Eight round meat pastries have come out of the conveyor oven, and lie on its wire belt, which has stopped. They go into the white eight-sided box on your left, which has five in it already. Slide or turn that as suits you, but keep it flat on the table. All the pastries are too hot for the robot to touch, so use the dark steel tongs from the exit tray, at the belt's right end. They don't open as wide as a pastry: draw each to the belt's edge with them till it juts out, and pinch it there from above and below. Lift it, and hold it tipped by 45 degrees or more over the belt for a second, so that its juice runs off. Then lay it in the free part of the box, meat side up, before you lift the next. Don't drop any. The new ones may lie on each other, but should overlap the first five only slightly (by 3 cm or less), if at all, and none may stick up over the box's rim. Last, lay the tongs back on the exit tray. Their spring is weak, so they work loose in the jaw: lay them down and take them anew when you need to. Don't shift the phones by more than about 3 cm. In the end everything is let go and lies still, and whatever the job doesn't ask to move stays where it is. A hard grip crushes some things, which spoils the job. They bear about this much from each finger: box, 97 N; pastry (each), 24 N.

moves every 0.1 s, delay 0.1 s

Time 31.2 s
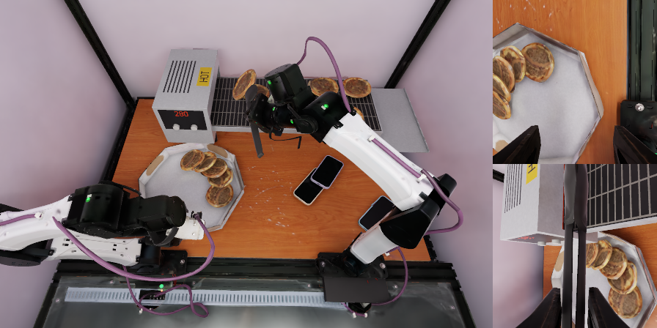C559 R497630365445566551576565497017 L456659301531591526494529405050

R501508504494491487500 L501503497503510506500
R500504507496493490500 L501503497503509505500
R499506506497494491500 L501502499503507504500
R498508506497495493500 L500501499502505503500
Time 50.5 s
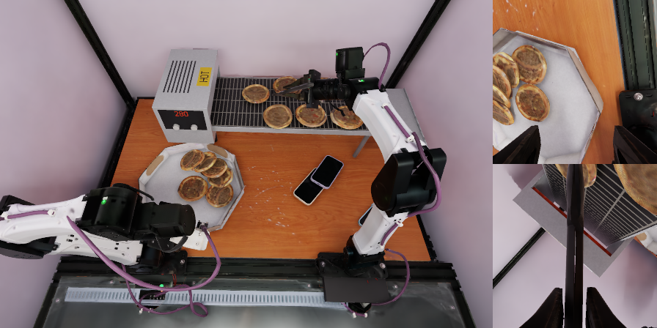C559 R523636396415539536498565424014 L457661299524594525481529406050

R502529497494501501490 L518480509504483488500
R500523478496500501490 L520477510504481486500
R499518465497500501490 L522476510504479485500
R499517462495501499490 L519479509504482486500
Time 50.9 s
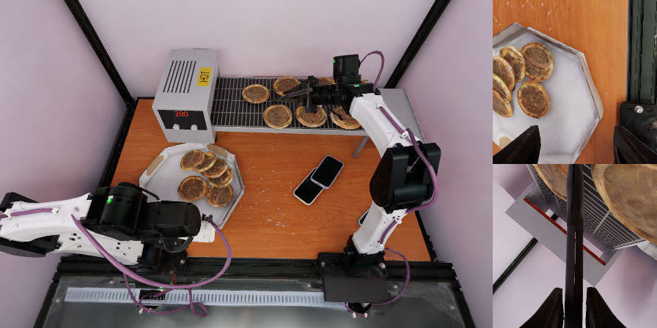C559 R524642396414539535497564423014 L460659300525592529497531405050

R498514463492501499490 L518480509504483486500
R499513468491502499490 L517480509504484486500
R497512472491501499490 L518479509503483486500
R497510473491501499490 L519477509503483485500
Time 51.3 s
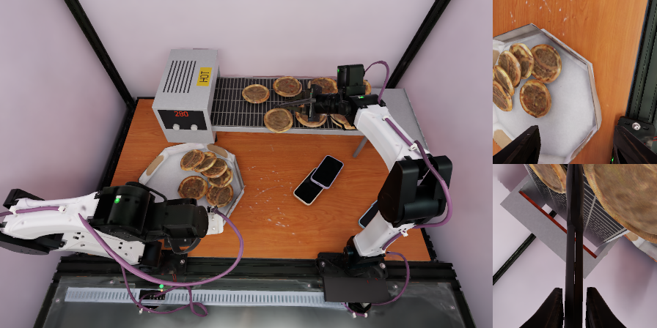C559 R525642389415538536497565424014 L464657302526590534513532406050

R496509479493501499490 L520477508503483485500
R496508483495501498490 L520478508504483485500
R496496485503501498490 L520477507504483484500
R496484487510501498490 L519477508504482484500
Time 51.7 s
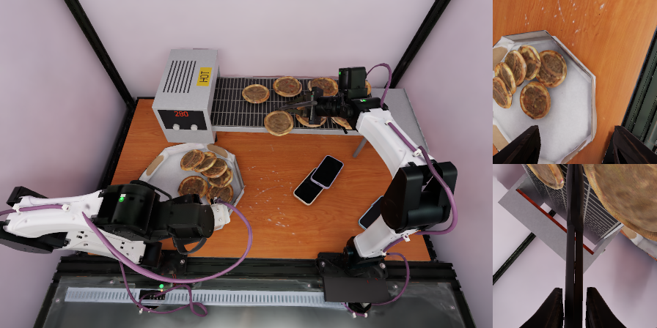C559 R525642387415538536496564423014 L469654303529588539528531409050

R496476486517505497490 L519476508503482483500
R495469488523508496490 L519477508503482483500
R491477482526513494490 L519477507503483483500
R488485478527517493490 L519477506503483482500
